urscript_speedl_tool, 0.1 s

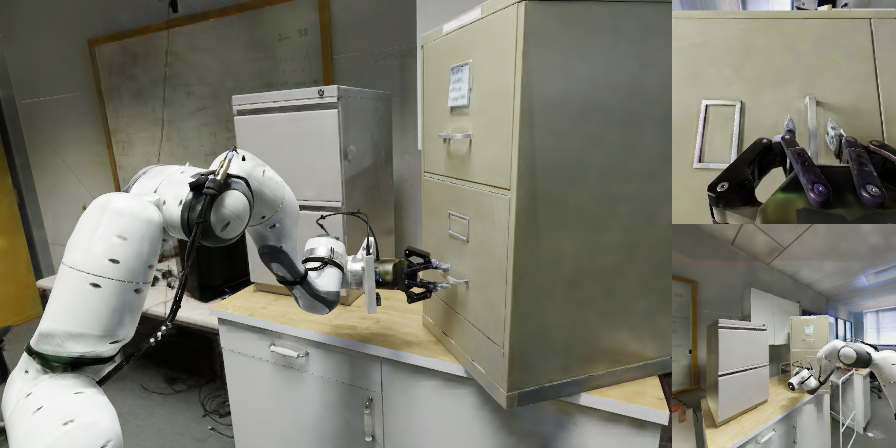R 233 347 887, 96 -2 -29, 3 100 0, 36. Camera 569, -1 23 97, 100 6 0

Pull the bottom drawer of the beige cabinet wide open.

speedl(in_tool([0.000, 0.000, 0.000, 0.00, 0.00, 0.00]), a=5)
rq_move(254)
